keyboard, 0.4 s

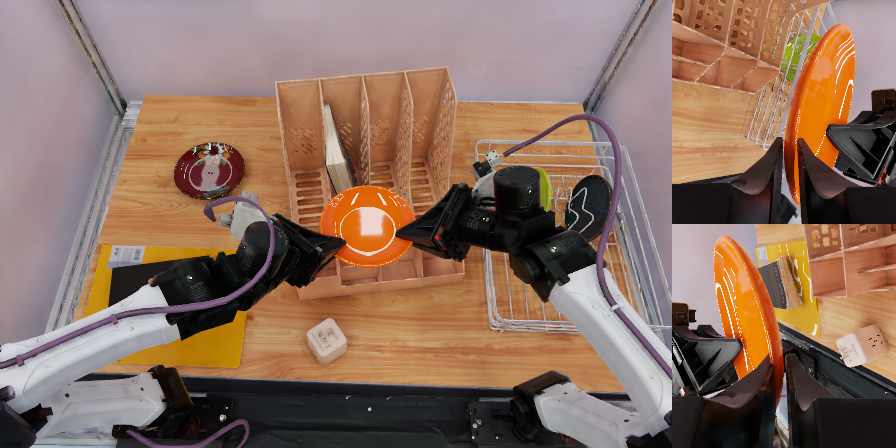R 103 706 410, -72 47 51, 48 87 -12, 7. L -14 707 389, 50 46 74, 39 -88 28, 7. Camera 961, -1 86 52, 100 1 0

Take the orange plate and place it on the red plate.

R> a2 s1 x7 L> r1 s1 x7
